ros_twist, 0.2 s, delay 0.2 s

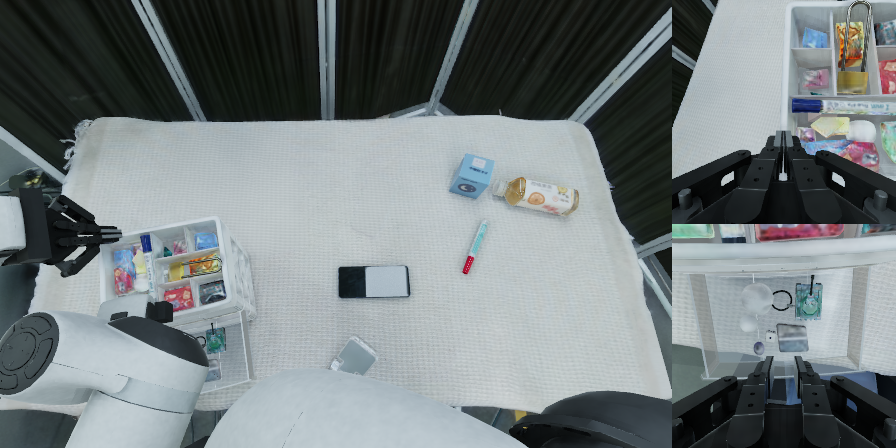R 240 219 182, -6 -4 -100, 16 -99 3, 20. L 457 336 263, 32 -43 -85, -94 -21 -25, 1. Camera 243 -39 851, 36 -1 -93, -2 -100 1

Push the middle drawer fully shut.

right_twist: {linear: {x: 0.000, y: 0.003, z: 0.004}, angular: {x: 0.01, y: -0.01, z: -0.01}}
right_gripper: {position: 0.020}
left_twist: {linear: {x: 0.000, y: 0.000, z: 0.000}, angular: {x: 0.00, y: 0.00, z: 0.00}}
left_gripper: {position: 0.000}
